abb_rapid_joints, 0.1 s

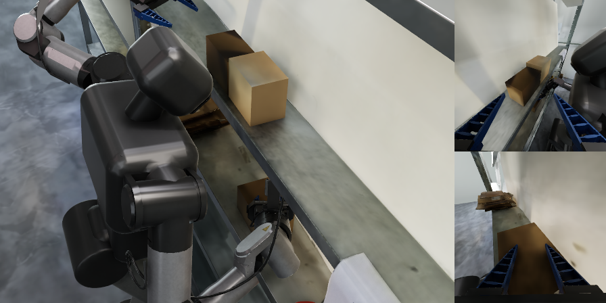R joints 4 -23 4 -123 105 -62 33, 328 -28 95, 38 85 -36, 91 -41 0, 57. L joints 71 69 112 -112 -1 -76 -42, 192 253 549, 51 -82 -26, -85 -53 0, 100. Camera -175 -914 1163, 29 69 -66, 92 -39 0
T_ROB_R: MoveAbsJ [3.7,-22.9,4.1,-123.3,104.6,-62.4,33.2], vmax, fine, tool0;
T_ROB_R: g_MoveTo 56.6;
T_ROB_L: MoveAbsJ [71.0,69.4,112.4,-112.5,-0.6,-76.4,-41.5], vmax, fine, tool0;
T_ROB_L: g_MoveTo 99.7;

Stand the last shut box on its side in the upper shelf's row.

T_ROB_R: MoveAbsJ [3.8,-22.9,4.2,-123.0,104.6,-62.4,32.7], vmax, fine, tool0;
T_ROB_R: g_MoveTo 55.5;
T_ROB_L: g_MoveTo 101.0;
